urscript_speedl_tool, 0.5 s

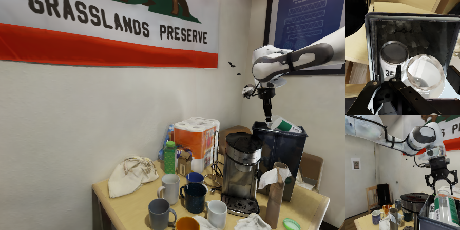R 484 200 818, 27 96 11, 44 -22 87, 63. Camera 600, 0 22 98, 100 0 0

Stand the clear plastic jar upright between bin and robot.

speedl(in_tool([-0.003, -0.003, 0.000, 0.00, 0.00, 0.00]), a=5)
rq_move(225)
